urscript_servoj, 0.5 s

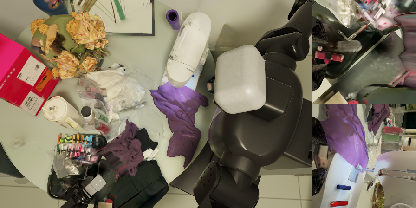R joints 49 -71 42 -110 -5 -41 -42, 138 -212 110, 82 44 -37, 50 -86 10, 40. L joints -21 65 -24 -79 -27 -21 -68, 453 476 109, 18 -8 -98, -90 38 -20, 35. Camera 192 287 1258, 12 -26 -96, -90 -43 0
servoj([0.8572, -1.2379, 0.7342, -1.9232, -0.0940, -0.7078, -0.7417]) # right
rq_move(145) # right
servoj([-0.3661, 1.1422, -0.4111, -1.3742, -0.4786, -0.3717, -1.1848]) # left
rq_move(158) # left

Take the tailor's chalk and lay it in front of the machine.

servoj([0.8800, -1.2805, 0.7255, -1.9692, -0.2476, -0.6437, -0.6913]) # right
rq_move(178) # right
servoj([-0.4990, 1.0772, -0.4757, -1.2109, -0.5722, -0.4994, -1.1935]) # left
rq_move(155) # left
